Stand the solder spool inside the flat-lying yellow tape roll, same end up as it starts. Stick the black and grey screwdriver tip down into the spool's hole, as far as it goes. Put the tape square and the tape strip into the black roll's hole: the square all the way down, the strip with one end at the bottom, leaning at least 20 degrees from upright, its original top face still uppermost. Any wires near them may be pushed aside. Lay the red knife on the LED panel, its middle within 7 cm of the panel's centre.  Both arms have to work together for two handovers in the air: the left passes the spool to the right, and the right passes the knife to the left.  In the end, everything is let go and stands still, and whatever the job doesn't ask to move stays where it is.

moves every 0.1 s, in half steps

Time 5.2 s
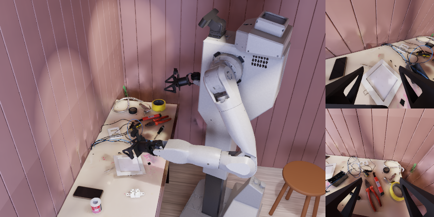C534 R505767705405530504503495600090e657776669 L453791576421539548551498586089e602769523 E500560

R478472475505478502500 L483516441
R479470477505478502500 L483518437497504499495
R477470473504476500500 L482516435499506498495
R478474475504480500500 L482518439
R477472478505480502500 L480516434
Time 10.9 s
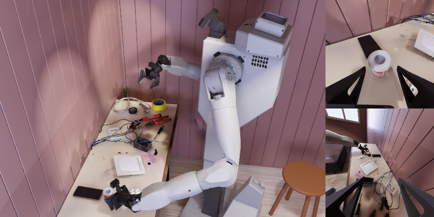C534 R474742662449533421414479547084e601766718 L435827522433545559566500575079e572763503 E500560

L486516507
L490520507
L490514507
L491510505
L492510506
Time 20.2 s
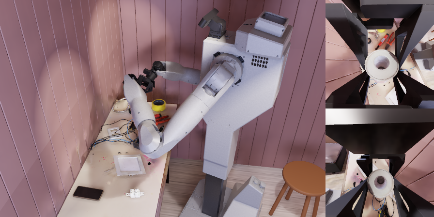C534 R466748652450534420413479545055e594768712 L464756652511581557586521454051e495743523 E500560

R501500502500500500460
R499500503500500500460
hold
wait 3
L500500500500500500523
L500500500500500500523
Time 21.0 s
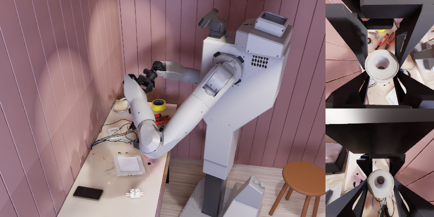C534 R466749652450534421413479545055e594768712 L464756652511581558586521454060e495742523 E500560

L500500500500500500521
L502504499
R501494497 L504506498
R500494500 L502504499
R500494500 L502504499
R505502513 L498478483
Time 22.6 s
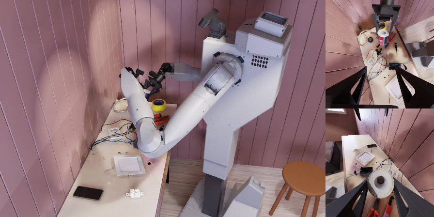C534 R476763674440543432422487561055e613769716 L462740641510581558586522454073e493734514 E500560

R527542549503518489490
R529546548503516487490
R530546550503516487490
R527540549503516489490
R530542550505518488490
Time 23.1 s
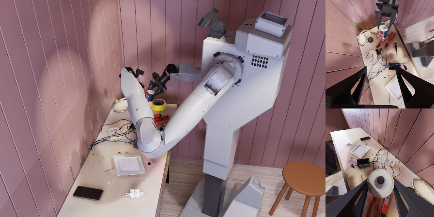C534 R482773687435550443431493572055e624768717 L462740641510581558586522454073e493734514 E500560

R530544550504518487490
R528542546503516487490
R529544548503516489490
R530546554503518487490
R528544551503516487490
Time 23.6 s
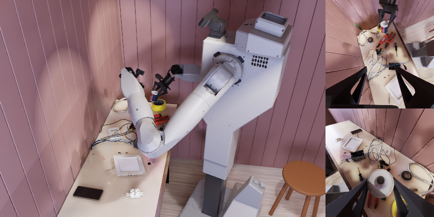C534 R489782699433558454442497581055e632767717 L462740641510581558586522454073e493734514 E500560

R528546551503516487490
R530546554503518489490
R530544550503518489490
R530546550504518487490
R531548552503518485490
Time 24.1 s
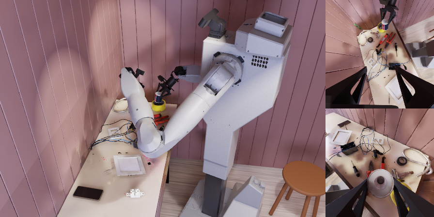C534 R495791711432565465454500589055e639766716 L462740641510581558586522454073e493734514 E500560

R528542551503516487490
R530544554503516489490
R530544550503516489490
R528542546503516487490
R519530528503510492490
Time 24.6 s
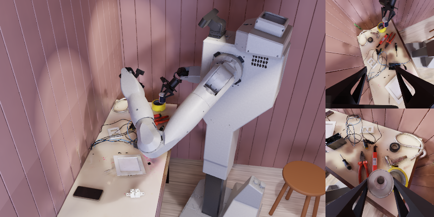C534 R501800722434571475466501594055e643766715 L462740641510581558586522454073e493734514 E500560

R515522524502508495490
R515520524502508495490e509492509
R515522528503508492490e510490511
R516520523504506494490
R511516521503506496490
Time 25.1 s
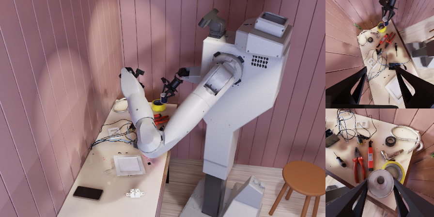C534 R503803728436574480472501596055e644765716 L462740641510581558586522454073e493734514 E500560

R510516515503504496490
R509516513502504495490
R510514515502504495490
R510514515501504497490
R507510514
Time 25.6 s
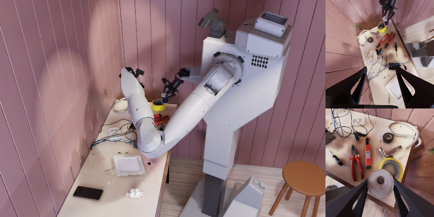C534 R505805730437575482475501597055e645765716 L462740641510581558586522454073e493734514 E500560

R505508506e505492509
R503506501e503492510
R505504504
R501500506
R501500506
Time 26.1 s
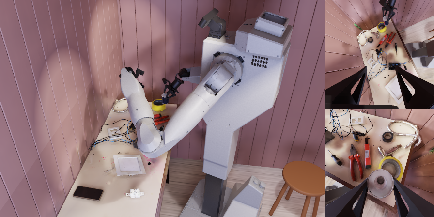C534 R505806731437575482475502597055e646764716 L462740641510581558586522454073e493734514 E500560

hold
hold
hold
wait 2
R483502506
R467504515
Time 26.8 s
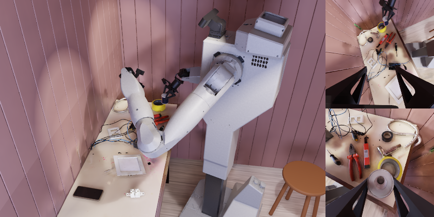C534 R504807732437576483475501597055e644764717 L462740641510581558586522454073e493734514 E500560

R444500527
R432500533
R446498521
R465518511
R481540503
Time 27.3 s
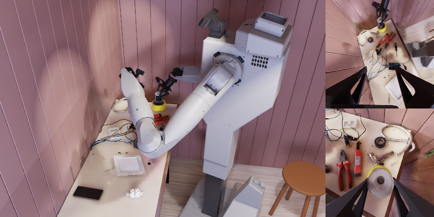C534 R493809738436575484475500597055e633765720 L462740641510581558586522454073e493734514 E500560

R489554501
R493546495
R493530495
R495520498
R496520497e496498502
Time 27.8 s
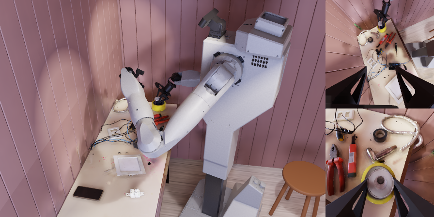C534 R492819738437576483475501597055e630767718 L462740641510581558586522454073e493734514 E500560

R497518495e496498502
R498514496
R501512502
R501514502
R499512498
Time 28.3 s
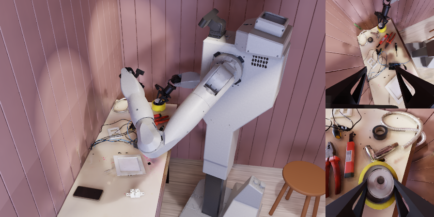C534 R492823738437576483475501597055e630767718 L462740641510581558586522454073e493734514 E500560

R498508496
R497502495
R497500495
R497500495
R497500495
R498500496
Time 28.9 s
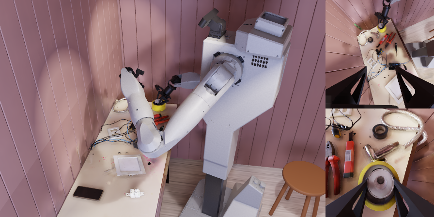C534 R492824738437576483475501597055e630767717 L462740641510581558586522454073e493734514 E500560

hold
hold
hold
R499500498500502500514
R499500498500502500512
R500500500499500498511
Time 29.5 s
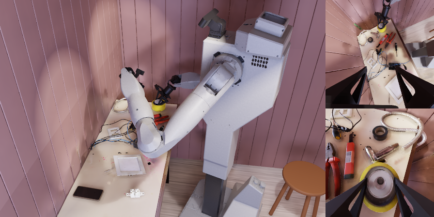C534 R492823738436575483475501597064e630767717 L462740641510581558586522454073e493734514 E500560

R504504500
R504504503
R504504500
R504504500
R503478496 L510514497499506503500
R501450497 L517528494500510504500
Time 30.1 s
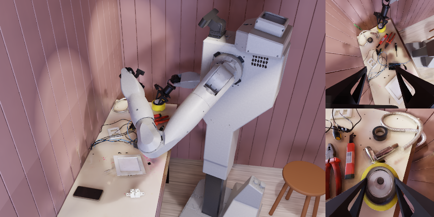C534 R492821737437576483476502597065e629767717 L463740641511581558585523452073e493734514 E500560

R492456466501494497496 L526542489499514507492
R485476445504492494500 L528550485500514509492
R485494440501492493500 L524546485499512507495
R481500433499492494495 L527546486499512507495
R480508434501492493495 L528548488500514509495
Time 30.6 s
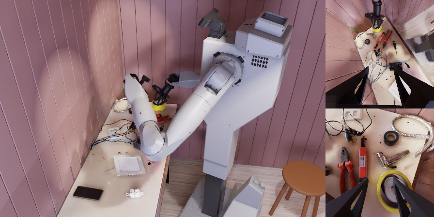C534 R490817727442579481471502596059e628767718 L467749640511581558578529444063e497735510 E500560

R479506441500492496500 L528546488499514507500
R477502438498492496500 L528548488499514507494
R480506440500494496500 L522542491500514509494
R481502447502494495500 L522540491499512507500
R485500458e482500500 L516530492499506503500
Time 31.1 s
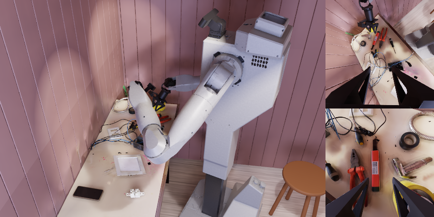C534 R486820712448582477465504594056e622769715 L473759638512582557568535435053e501736506 E500560

R486506473499496498492 L512524496499506503500
R486512487500498500492 L509522500500506504500
R487514493502498499500 L508522503
R490514489 L508520503501504502500
R490510485 L507518501
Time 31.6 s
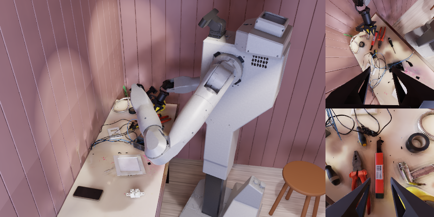C534 R484823707450583476463504593048e619770715 L475764638512582556564537433053e502737506 E500560

R491510487499498498500 L505516502498504501500
R490510489 L504516500
R489508492 L504514503501502502500
R491506491 L504510503
R496506493 L503508501
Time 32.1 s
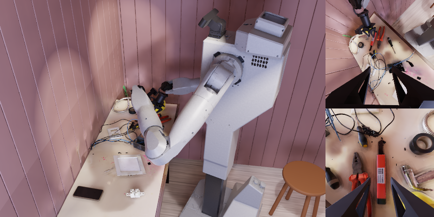C534 R482825705451584476463505593048e617770714 L476767639512582556563537431053e502737506 E500560

R497504495e495496507 L502506499
Re497494508 L502504499
L500504500
R500498509 L500504500
R500498509
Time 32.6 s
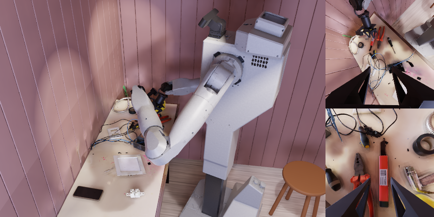C534 R482826703451584475462506592048e616770714 L476767639512582556562537431053e503738506 E500560

hold
hold
hold
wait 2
R494512501502498499491
R491522500502498499491
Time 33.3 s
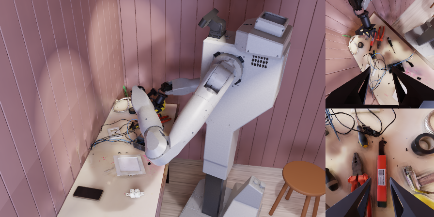C534 R482827705451584476462504592041e616770715 L476767639512582556562537431053e503738506 E500560

R488524499500498500495
R491520496
R491516491
R493514490
R491514491
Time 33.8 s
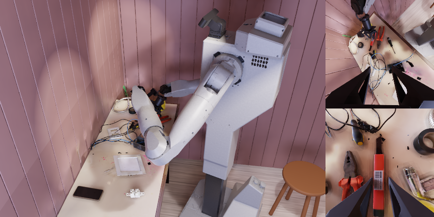C534 R480832706451584476461504592038e614770714 L476767639512582556562537431053e503738506 E500560

R492514493
R492512493
R495506494498500501462
R496500493500500500462
R498498492500500500476
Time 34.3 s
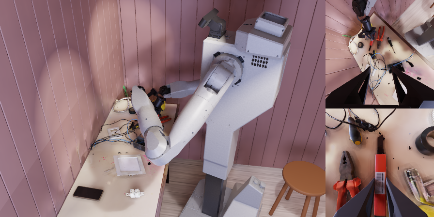C534 R479834706451584476461504592025e613770713 L476767639512582556562537431053e503738506 E500560

R498498492500500500476
R499500494497500499476e498496505
R499500494e498496505
R500498496
hold
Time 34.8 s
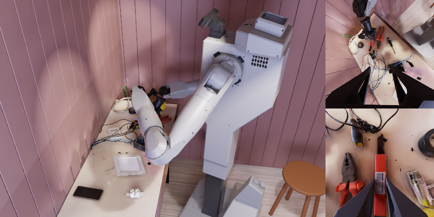C534 R479834704451584475461505592025e613770713 L476767639512582556562537431053e503738506 E500560

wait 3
R500476500499498507490
R500450500496498513490
R500412496490496525490
R503396492490496532490
R508398467496492531490
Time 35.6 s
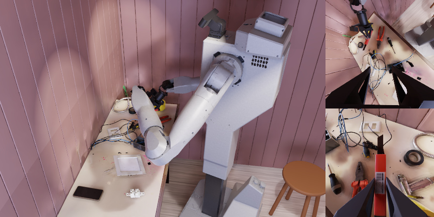C534 R478816704438572470459502591025e619769715 L476767639512582556562537431053e503738506 E500560

R512412440500486527490
R513422412505482522490
R512428406508482520490
R512430401511480521490
R511430409511482521490
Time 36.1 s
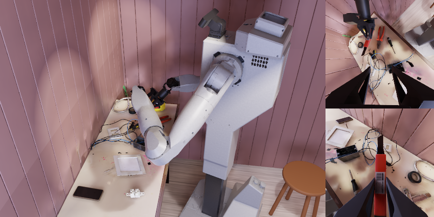C534 R480797684430562464447488584025e626769715 L476767639512582556562537431053e503738506 E500560

R511430411511482521490
R510428410511482521490
R510446414510484520490
R506464429506486517490
R504476446505490513490
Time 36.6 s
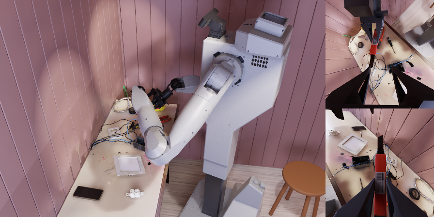C534 R484786664426554459439473574025e628769715 L476767639512582556562537431053e503738506 E500560

R501484470503494510490
R499488471500496509490
R498492470500496509490
R500494466500494509490
R503494467499494507490
